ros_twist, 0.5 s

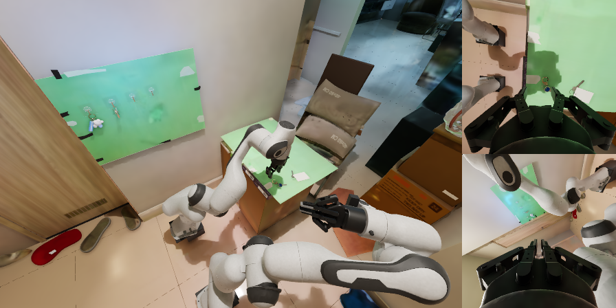R 314 -291 955, -66 75 -6, -31 -34 -89, 11. L 478 2 702, 0 0 -100, 99 12 0, 56. Camera -40 -421 1512, 35 60 -72, 86 -50 0

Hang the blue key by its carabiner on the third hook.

right_twist: {linear: {x: 0.000, y: 0.000, z: 0.000}, angular: {x: 0.00, y: 0.00, z: 0.00}}
right_gripper: {position: 0.011}
left_twist: {linear: {x: 0.034, y: 0.001, z: -0.078}, angular: {x: 0.00, y: 0.00, z: -0.28}}
left_gripper: {position: 0.050}
